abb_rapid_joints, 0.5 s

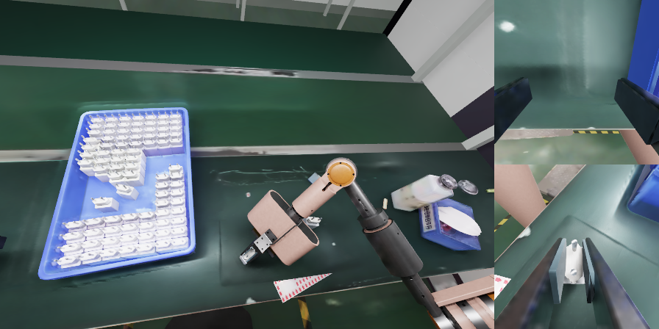R joints 139 -72 -128 -68 83 104 -87, 382 -142 45, -37 57 -74, 84 54 -1, 14. L joints -115 -86 102 -111 -13 131 -19, 458 405 97, 3 -3 -100, 2 -100 3, 78. Camera 346 -63 572, 47 -17 -86, -13 -98 13
T_ROB_R: MoveAbsJ [139.1,-72.5,-127.6,-68.0,82.6,104.0,-86.5], vmax, fine, tool0;
T_ROB_R: g_MoveTo 13.6;
T_ROB_L: MoveAbsJ [-114.7,-86.1,101.8,-110.5,-13.1,131.3,-19.3], vmax, fine, tool0;
T_ROB_L: g_MoveTo 78.0;

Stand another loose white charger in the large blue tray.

T_ROB_R: MoveAbsJ [140.8,-73.1,-126.7,-69.6,83.0,105.6,-83.1], vmax, fine, tool0;
T_ROB_R: g_MoveTo 0.0;
